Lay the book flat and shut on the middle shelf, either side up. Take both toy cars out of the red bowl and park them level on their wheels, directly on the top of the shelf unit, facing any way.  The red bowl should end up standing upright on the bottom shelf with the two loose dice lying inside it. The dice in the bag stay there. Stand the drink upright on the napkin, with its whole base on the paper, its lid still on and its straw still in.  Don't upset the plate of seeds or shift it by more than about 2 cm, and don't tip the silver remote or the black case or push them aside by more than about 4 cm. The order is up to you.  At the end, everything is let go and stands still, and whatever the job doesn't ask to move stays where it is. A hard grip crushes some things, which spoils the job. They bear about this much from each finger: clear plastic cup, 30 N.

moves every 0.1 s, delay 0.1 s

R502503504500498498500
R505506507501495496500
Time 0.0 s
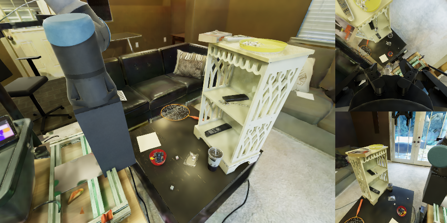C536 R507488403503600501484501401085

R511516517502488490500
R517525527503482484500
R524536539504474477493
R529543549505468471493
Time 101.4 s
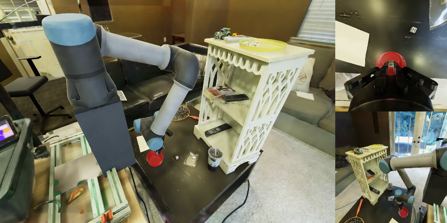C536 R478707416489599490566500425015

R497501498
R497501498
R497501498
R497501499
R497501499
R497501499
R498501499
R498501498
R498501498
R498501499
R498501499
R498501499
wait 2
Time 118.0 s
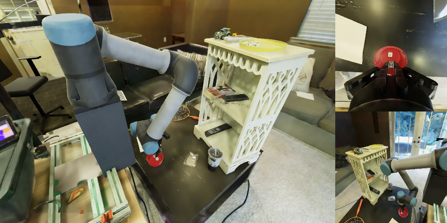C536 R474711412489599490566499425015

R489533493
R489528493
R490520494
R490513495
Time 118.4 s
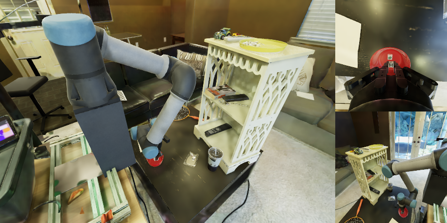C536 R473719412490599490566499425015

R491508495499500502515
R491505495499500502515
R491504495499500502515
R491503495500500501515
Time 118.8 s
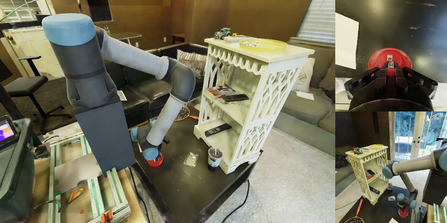C536 R473720411489599490566499425017

R491503496500500501511
R493502497
R496501499
hold
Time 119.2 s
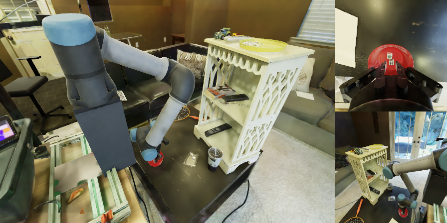C536 R471721410488599490566500425030

hold
R502499501
R502499501
R502499501
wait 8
R502500501
R502500501
hold
hold
hold
R502495501
R502490501
R503477503
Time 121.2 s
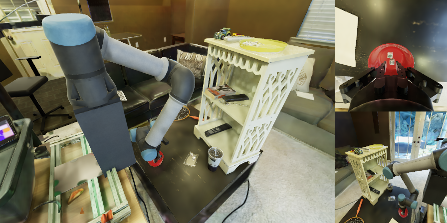C536 R471721410488599490566500425030

R503465504
R498461511498499495500
R493460517496499491500
R484468526493499484500
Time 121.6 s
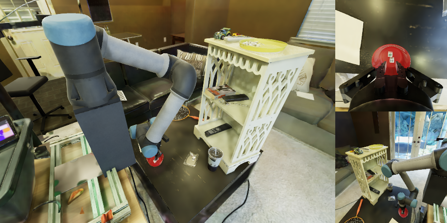C536 R471714412489599489566499425030

R476477533491498478500
R474484535491498477500
R473489534491498477500
R478493528493498481500
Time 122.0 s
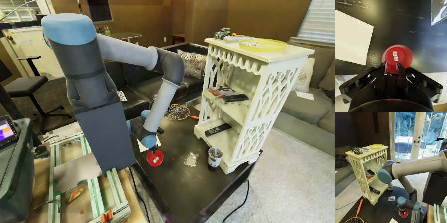C536 R467708418504598482566484426030

R483495522495499485500
R489497515497499490500
R493498509498500494500
R497499505499500497500
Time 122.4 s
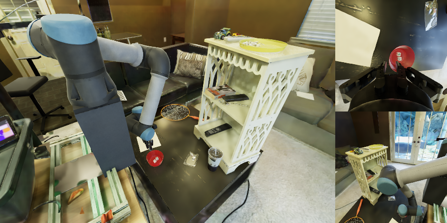C536 R462707424518596478563471428030

R498500502
hold
hold
hold
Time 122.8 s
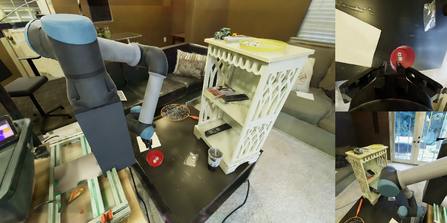C536 R462707425519595477563470428030

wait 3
R501507498
R502513497
R504524494
R504533489
R503534487
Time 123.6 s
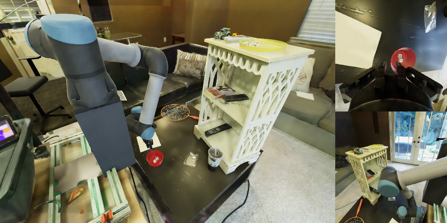C536 R463709426520595478563470428030

R502532486
R499524487
R497516489
R496510490
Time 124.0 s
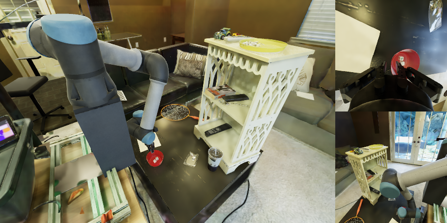C536 R465715425520595478563470428030

R495507491
R495505491499500501470
R495504491499500501470
R495503491499500500470
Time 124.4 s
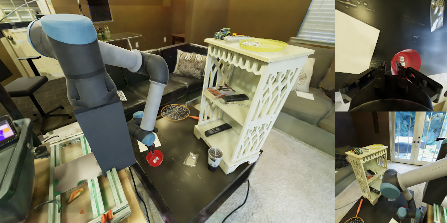C536 R465717424520595478563470428030

R496502494
R497501496500500500482
R499500499500500500495
R499500500500500500495
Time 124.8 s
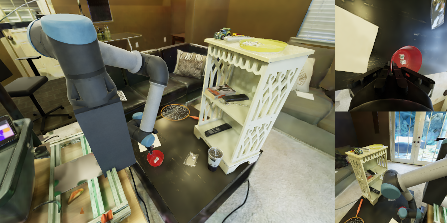C536 R464717423520595477563470428005

R499500500500500500495
hold
R499495500
R499491500
R500478500
R501466502
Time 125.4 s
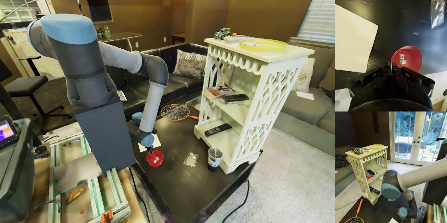C536 R463717422520595477563469428005

R511456506501496500495
R519451509501493500495
R539453511501485500495
R556456513501477499495
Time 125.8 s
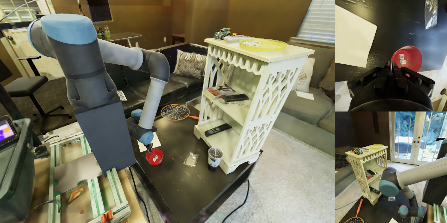C536 R464709420520595477565470430005

R574459514501470499495
R586461514501464499495
R595463514501461499495
R600464514502458499495
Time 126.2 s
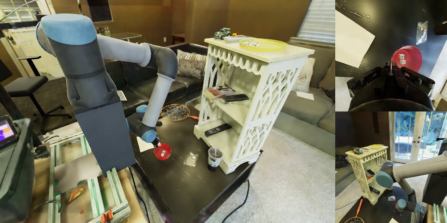C536 R478700422524595482579470447005

R606466513502457499495
R610467511502456498495
R613470509501455498495
R616473508501455498495
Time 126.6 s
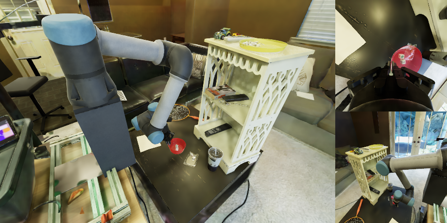C536 R500694424527596492593472477005

R618477506501456498495
R619481505501457498495
R615485505502463498495
R610488505502468498495
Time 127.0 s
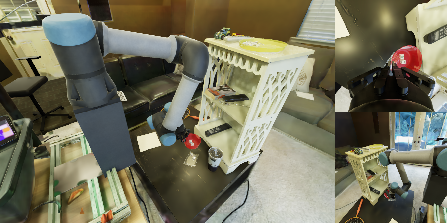C536 R526690425528596503595472512005

R605492506501476498495
R601495507501483498495
R596497508501489498495
R592498509501494498495
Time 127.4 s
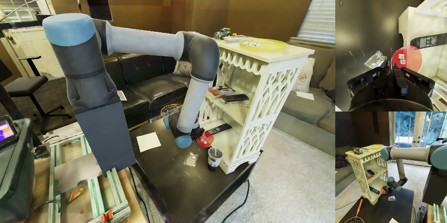C536 R548691426526596509590472533005

R583499509501497498495
R575499509
R562501509
R550505508
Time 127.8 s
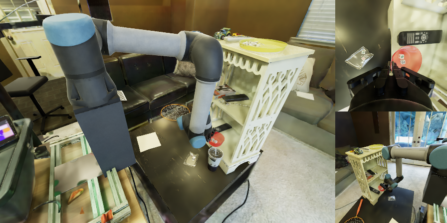C536 R567692428527596511589471536005

R535507506
R524509505
R515507503
R509504503
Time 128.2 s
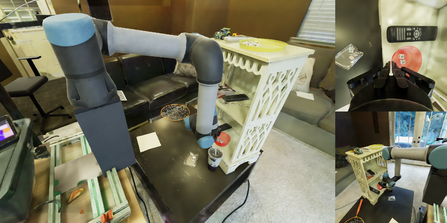C536 R576694429527596511588470536005

R506501502
R504500502
R502499501500500500525
R502498501500500500525
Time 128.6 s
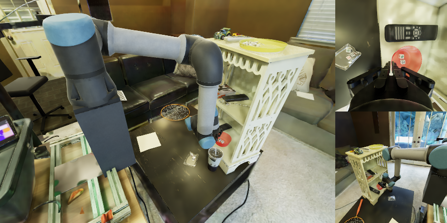C536 R578695429528595511588470536005

R501498501500500500525
R501498501500500500525
R501498501500500499515
R501498501
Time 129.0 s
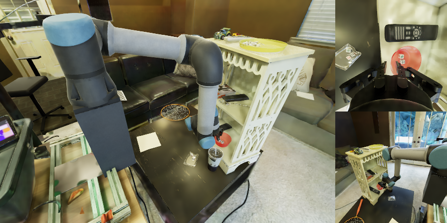C536 R578695429527596511588471536029

R502498501
R501498501
hold
hold
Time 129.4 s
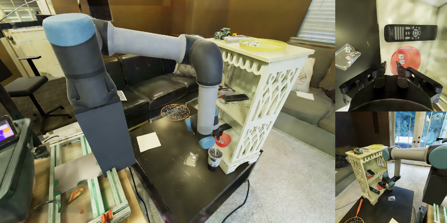C536 R578695429528595511588470536030

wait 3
R499493499
R497486498
R492474496501501500500
R487463495503502500500
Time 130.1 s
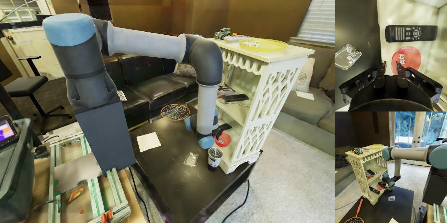C536 R577694429528595511588470536030

R476466492509509498510
R466473490515515497510
R453484486523524495523
R442493483530531494523
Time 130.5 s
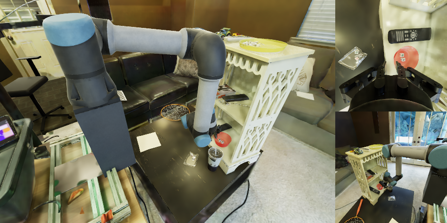C536 R571687428529594515590467529034

R432500481535536493527
R423506479538539493525
R423511476539540493525
R426514473540541494523
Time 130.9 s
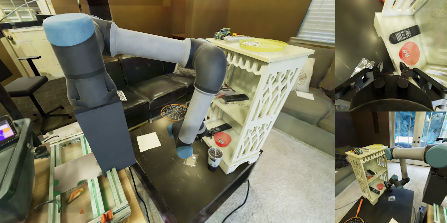C536 R557686423542586530591458493058

R438519468540541494522
R450523463540541494520
R471531455540541493512
R487537449540541493509
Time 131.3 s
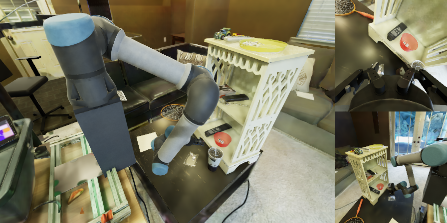C536 R544690416559571539578463450079

R504542444538539493500
R516544442537537494500
R520541447532532495500
R521537453528527495500
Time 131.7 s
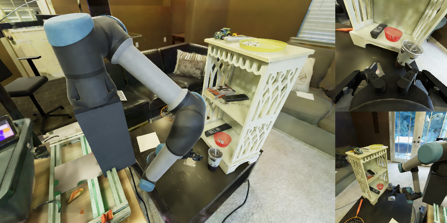C536 R545699403575555537554481418085

R517529464521521497500
R512523473516515498500
R506516483510510499500
R501511491506506500500
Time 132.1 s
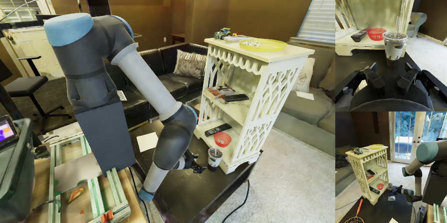C536 R550706393584545531537496407085

R498507496503503500500
R497505499
R496504500
R496504500
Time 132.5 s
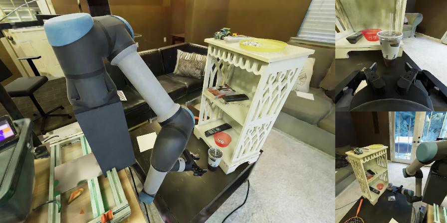C536 R551707391585543530533499406085

R496503501
R496503501
R497502501
hold
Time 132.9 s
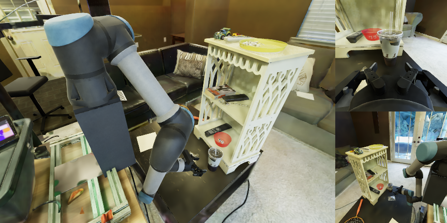C536 R550708391585544529533500406085

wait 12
R502499499
R502499499
R502499499
R508500502
R514500504
R526501509
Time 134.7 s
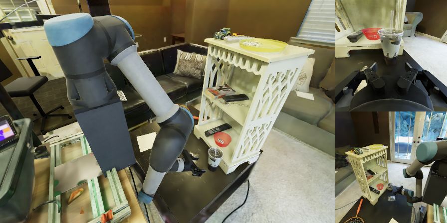C536 R550708391585544530533500406085

R536502513
R543501515
R547501516
R548499516
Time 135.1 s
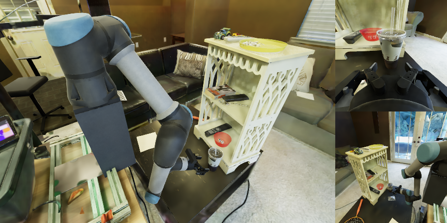C536 R557709394585544530533500406085

R548499516
R542498513
R536498511
R526498507
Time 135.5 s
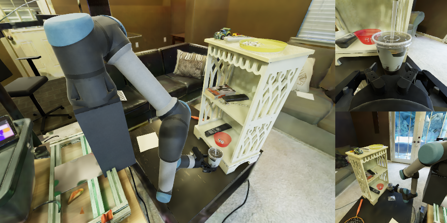C536 R567709398585544530533500406085

R518498504
R511498502
R508497501
R505497500500500500488
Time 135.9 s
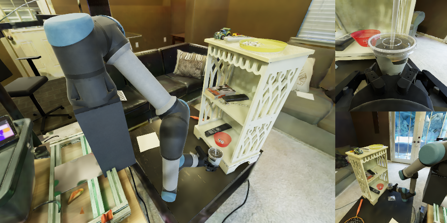C536 R571709399585544530533500406085

R504497500500500500488
R503498499500500500488
hold
hold
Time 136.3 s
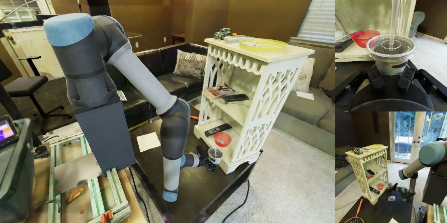C536 R572709399585544530533500406074

hold
R498501500
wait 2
R499497500
R499493500
R498483500
R499475499
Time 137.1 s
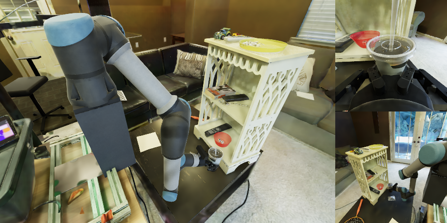C536 R572708399585544530533500406073

R495470500
R493468501
R483472510500496499500
R475477518500494499500
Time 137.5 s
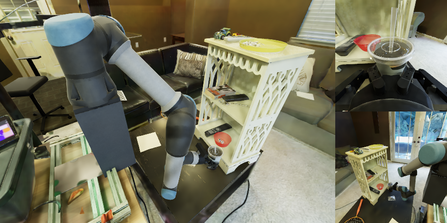C536 R570702399584545530533500406073

R463484530500490499500
R453489539500488499500
R446492546500486499500
R441494551500484499500
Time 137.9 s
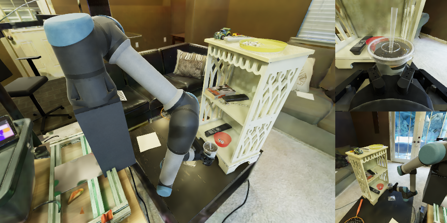C536 R562698405582544535539500408073

R438496553500483499500
R433498554500483500500
R430500554500483500500
R427501554500483501500
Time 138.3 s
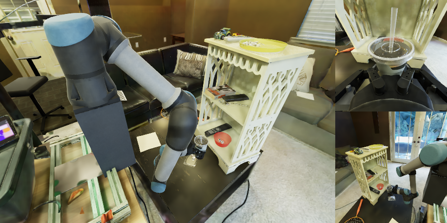C536 R550696417577543546551500414073

R425502553500483501500
R424503552500483501500
R423503550500483501500
R422504549500483501500
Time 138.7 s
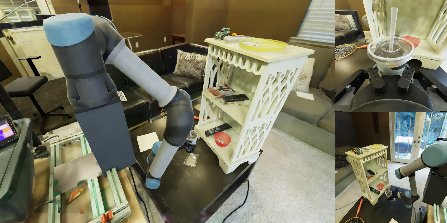C536 R534696430570544556563500422073

R420505547500483501500
R419505546500483501500
R418506544500483500500
R418506542500483500500
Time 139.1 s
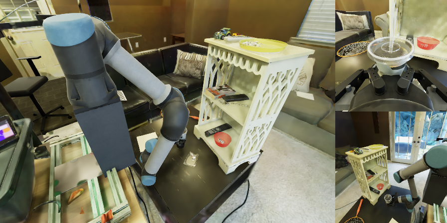C536 R517696442562544566573500432073

R417507540500483501500
R417507538500483501500
R417508536500483501500
R417508535500483501500
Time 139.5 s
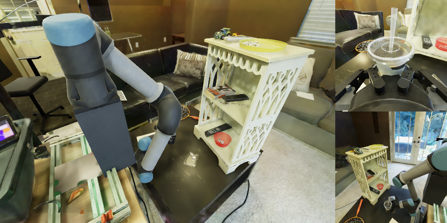C536 R499697452552543574582500443073

R417508534500483500500
R418508533500484500500
R423508529500485500500
R429507526500486500500
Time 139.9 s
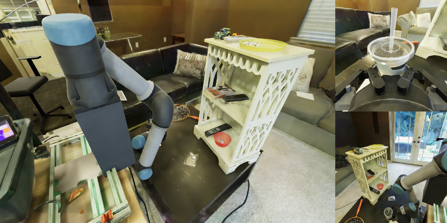C536 R481698461541543580589500454073

R439507521499488501500
R447506517499490501500
R459506512499492501500
R469504509500494500500
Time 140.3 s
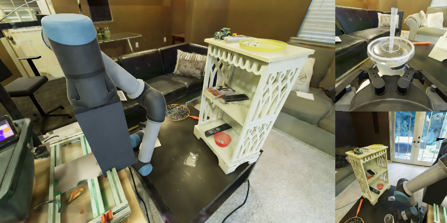C536 R466700467532544584593500464073

R480503505500496500500
R488502503
R492502500
R495502499
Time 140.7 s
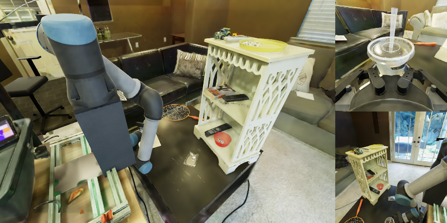C536 R461700469529544585595500468073

R496502498
R497502498
R497502498
R497502498
R496505496
R496508495
R496512495
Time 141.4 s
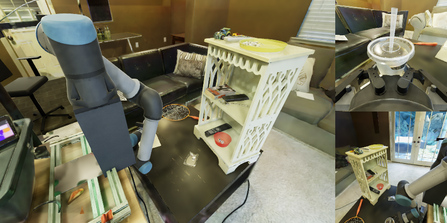C536 R460700469529544585595500468073

R497516496
R498519497
R499521498
R499519499
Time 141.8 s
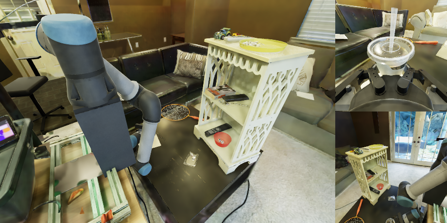C536 R459704468529544585595500468073

R500516499
R500511499
R500508499
R499505499500500500512
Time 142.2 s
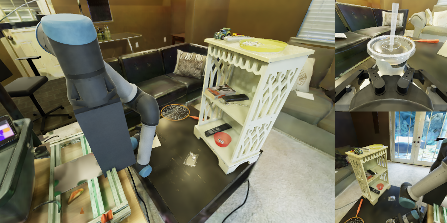C536 R459708468529543585595500468073

R499503498500500500512
R500502498500500501512
R500502498499500501512
R500501499
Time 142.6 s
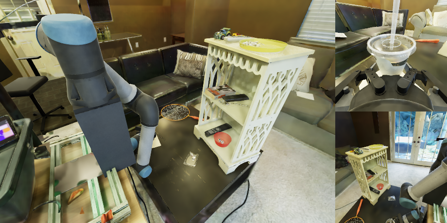C536 R459708468529543585595500468083

hold
hold
hold
R502499502
